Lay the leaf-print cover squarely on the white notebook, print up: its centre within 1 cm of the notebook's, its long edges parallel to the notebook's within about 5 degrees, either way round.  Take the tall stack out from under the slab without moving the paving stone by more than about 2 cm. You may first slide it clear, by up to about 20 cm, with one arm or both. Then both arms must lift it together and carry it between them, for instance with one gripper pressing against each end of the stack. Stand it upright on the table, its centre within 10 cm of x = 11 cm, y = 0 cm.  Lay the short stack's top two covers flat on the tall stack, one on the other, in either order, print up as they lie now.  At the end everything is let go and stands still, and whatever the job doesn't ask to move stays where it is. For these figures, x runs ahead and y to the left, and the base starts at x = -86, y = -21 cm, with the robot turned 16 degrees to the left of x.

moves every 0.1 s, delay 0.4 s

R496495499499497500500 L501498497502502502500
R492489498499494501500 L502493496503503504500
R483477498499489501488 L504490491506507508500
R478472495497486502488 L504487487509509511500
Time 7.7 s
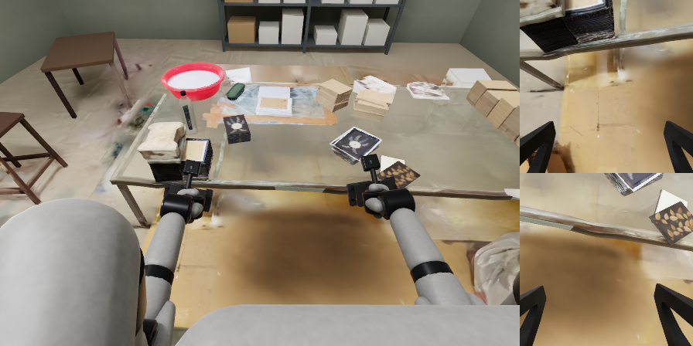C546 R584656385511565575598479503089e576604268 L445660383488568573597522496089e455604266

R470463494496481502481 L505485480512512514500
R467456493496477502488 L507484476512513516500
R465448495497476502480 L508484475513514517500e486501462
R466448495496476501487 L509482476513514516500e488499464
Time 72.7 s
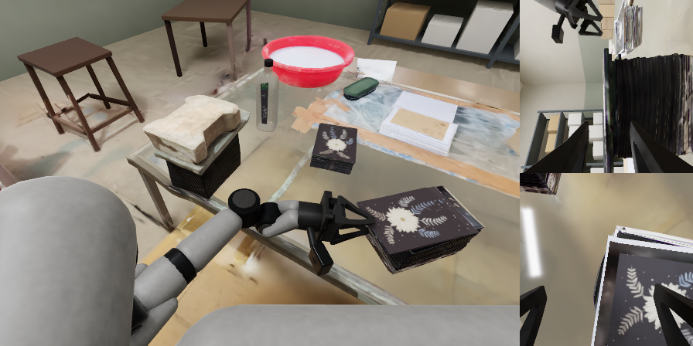C545 R642607297478584549592501540088e604496253 L550607322599505486495600501035e444595275

L496509498448484503509
L497509498447484500513
L498508496447485498509
L499507496449486495511
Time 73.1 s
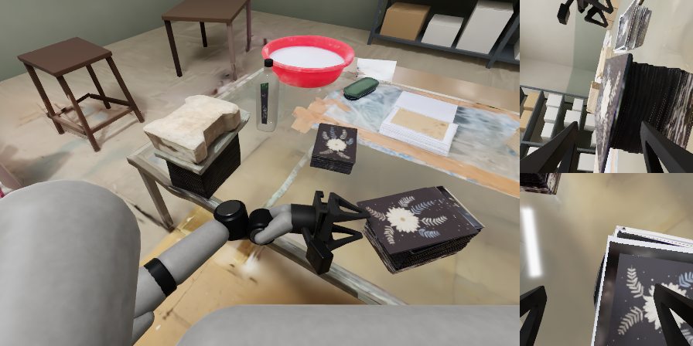C545 R642607297478584549592501540088e604496253 L547605321600505493493597476050e438593271

L499506495451486493507
L503505497464489493506
L507503498476493495500
L512503502488497498500
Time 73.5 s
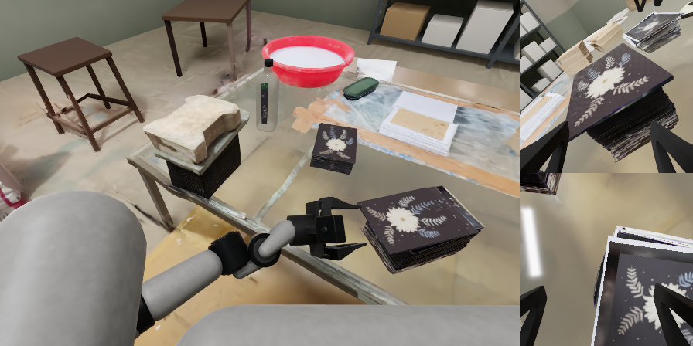C545 R642607297478584549592501540088e604496253 L546606322599506514510546412067e430591262

L517497503496499498500
L519498504
L518503504e513506511
L517502504e513506511
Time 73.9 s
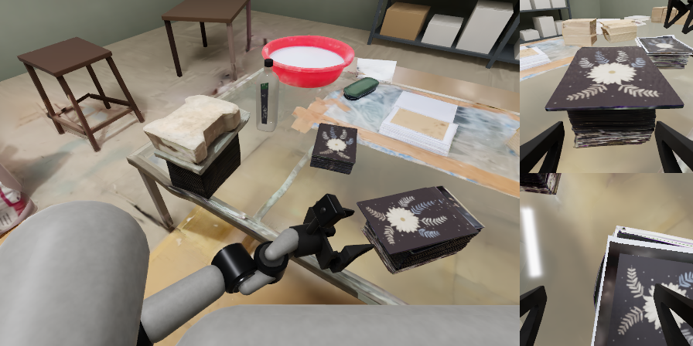C545 R642607297478584549592501540088e604496253 L548608322597508524524502403074e430592258

L516500506
L517500506
L518501505
L514501503
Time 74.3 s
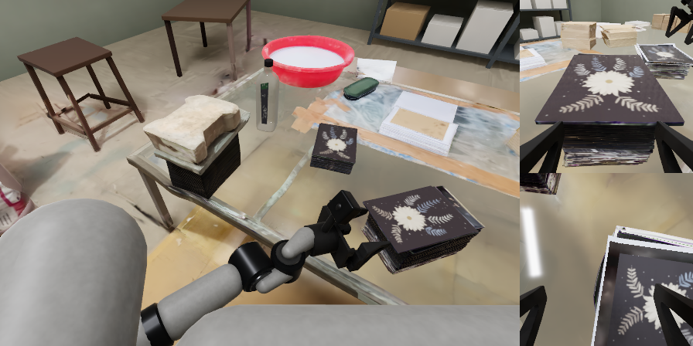C545 R642607297478584549592501540088e604496253 L555607322597507525525499403074e436596260

L510501502
L506502502
L504503501
L496501499
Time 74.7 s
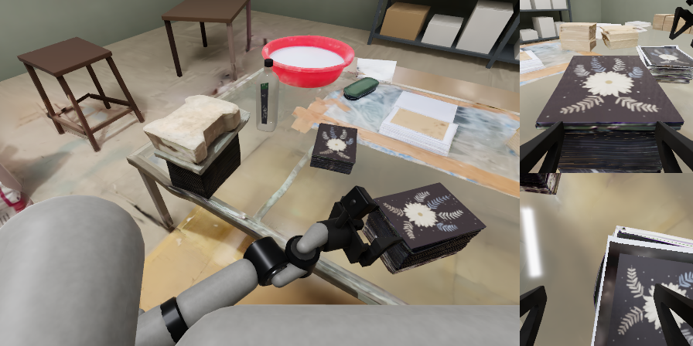C545 R642607297478584549592501540088e604496253 L561607324597506525525499403074e441598262

L490499497
L482491495499500504500
L478483495499500505500
L484473497499500506500
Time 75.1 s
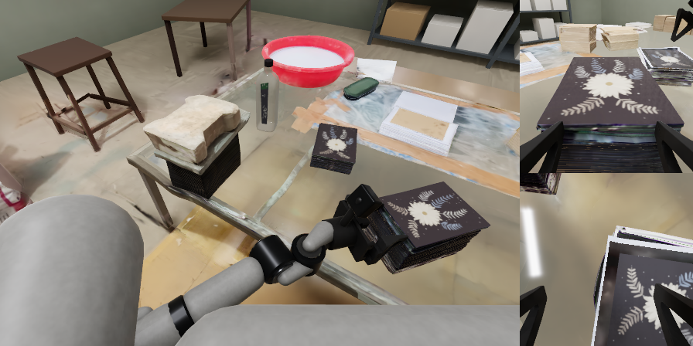C545 R642607297478584549592501540088e604496253 L563607325597506525525499403074e442598263

L490471499498500507500
L496474499499501505500
L497481499500501504500e491483519
L498495500499500503500e493487514
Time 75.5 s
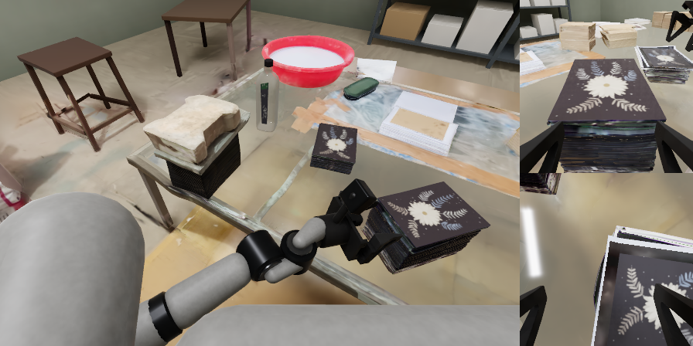C545 R642607297478584549592501540088e604496253 L557601323596511525525499403074e436594264

L498501500
L499503500
L499504499
L499504499
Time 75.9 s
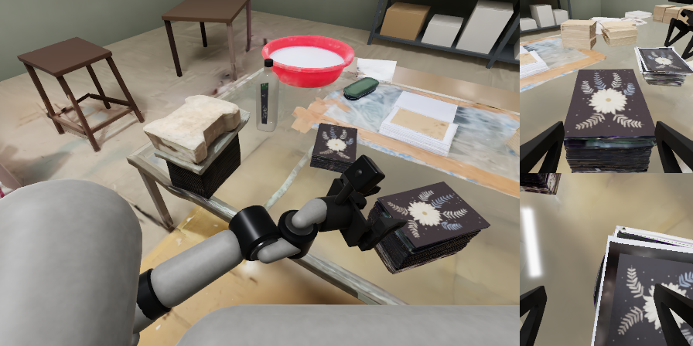C545 R642607297478584549592501540088e604496253 L555591323596516524525500403074e433590269

L499503499
L499503499
L499503500
L500502500
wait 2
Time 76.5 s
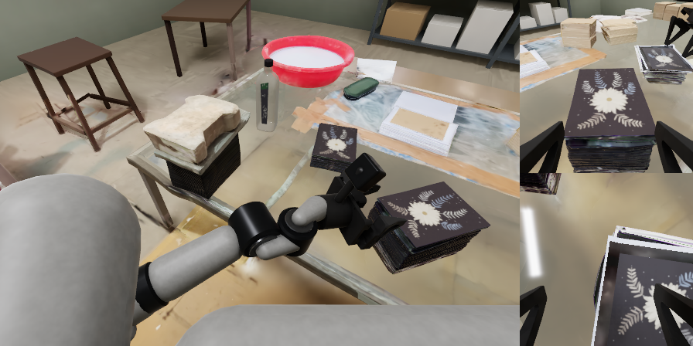C545 R642607297478584549592501540088e604496253 L555591323595517524525500403074e432588270

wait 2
B499497494
B496492488
B494488484
B492485481
B491484481
B491484481
B490484481
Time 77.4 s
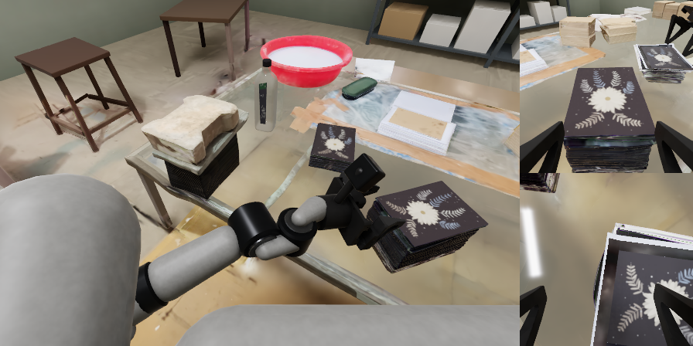C545 R643606297478584549592501540088e606495252 L556591323595518524525500403074e433587270

B490483481
B490483481
B489483481
B489484481
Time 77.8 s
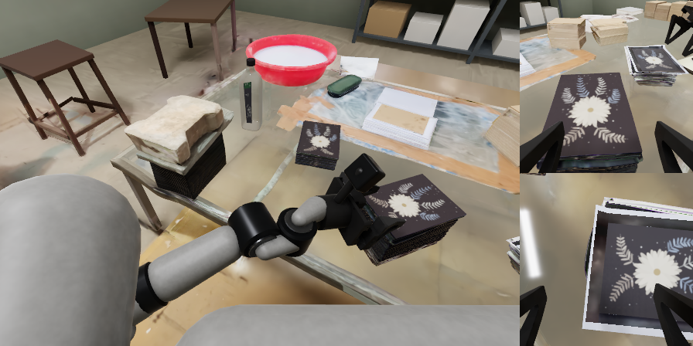C546 R646604297478584549592501540088e608493253 L559589324595518524524500403074e436586271

B489484481
B489484481
B489484481
B489484481
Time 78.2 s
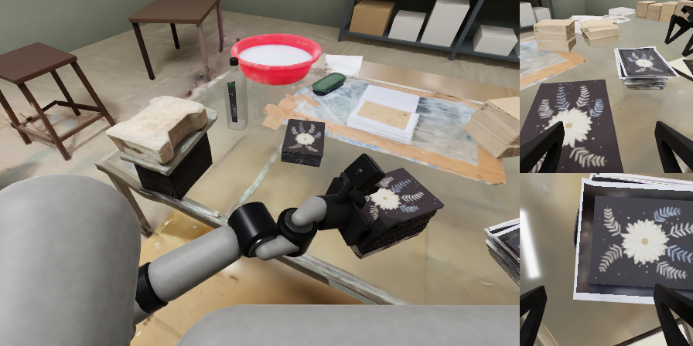C545 R642611291479584549592501538088e604500247 L556596318596518522523500403074e432592267

B489484481
B489484481
B490484481
B490484481
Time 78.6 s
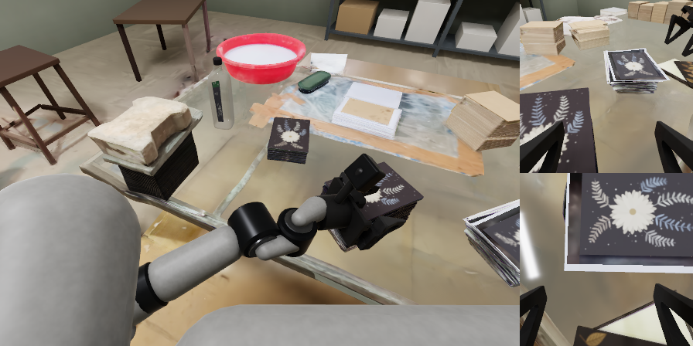C545 R645607293478584549592501539088e607496249 L559592320596518523524500403074e435588268

B490484481
B489484481
B489484481
B489484481
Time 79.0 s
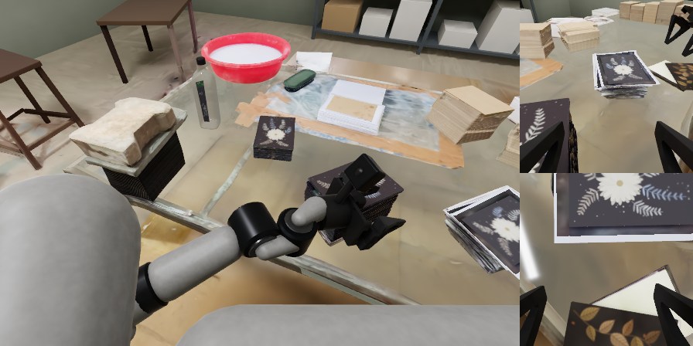C546 R642609291479584549592501539088e604498247 L556594318596518523524500403074e432590266

B489484481
B489484481
B489484481
B489484481
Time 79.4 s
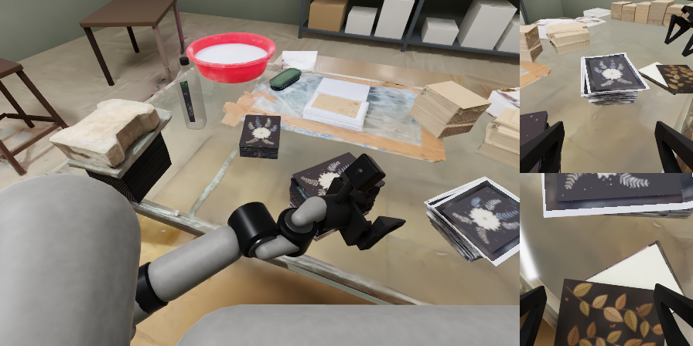C545 R648605289479584549592501539088e609494246 L561590317596518523523500403074e437586265

B489484481
B489484481
B492488487
B495492492
